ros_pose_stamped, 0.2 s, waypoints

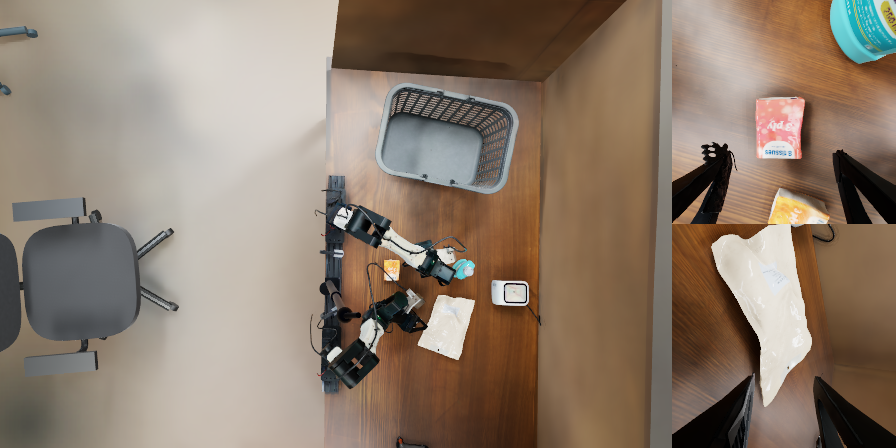R 317 -127 70, 85 -28 -44, 34 -35 87, 46. L 329 113 91, 24 8 -97, 28 -96 -1, 82. Camera -56 186 2009, 3 2 -100, 100 3 3
right_pose: {position: {x: 0.3169, y: -0.1267, z: 0.0702}, orientation: {x: 0.742, y: 0.415, z: 0.355, w: 0.389}}
right_gripper: {position: 0.0459}
left_pose: {position: {x: 0.3287, y: 0.1128, z: 0.0905}, orientation: {x: -0.982, y: -0.142, z: -0.123, w: 0.021}}
left_gripper: {position: 0.0822}

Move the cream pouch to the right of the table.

right_pose: {position: {x: 0.3178, y: -0.1289, z: 0.0244}, orientation: {x: 0.735, y: 0.448, z: 0.336, w: 0.383}}
right_gripper: {position: 0.0449}
left_pose: {position: {x: 0.3283, y: 0.1125, z: 0.0906}, orientation: {x: -0.982, y: -0.142, z: -0.123, w: 0.023}}
left_gripper: {position: 0.0816}
